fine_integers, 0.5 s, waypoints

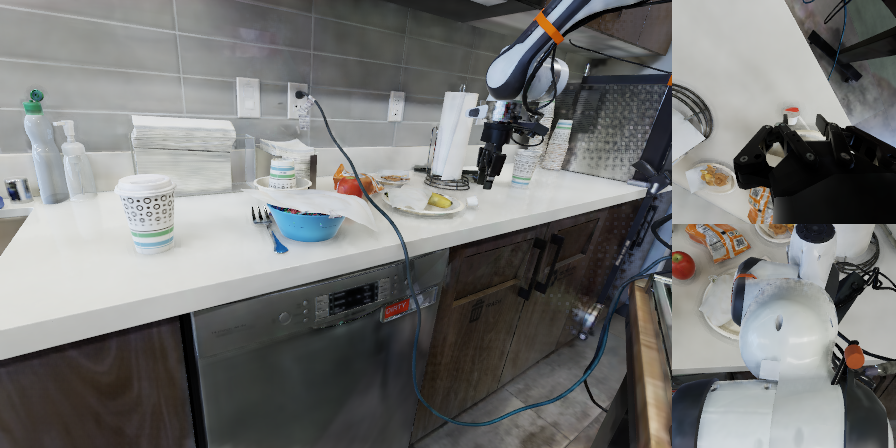R 482 -249 78, 2 1 -100, -56 83 -1, 53. Camera 236 720 273, 58 -73 -36, -76 -64 7
48170,-24913,7790,-9161,29831,4,5280

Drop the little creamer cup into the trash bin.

48640,-25777,6790,-9194,30016,-73,5285
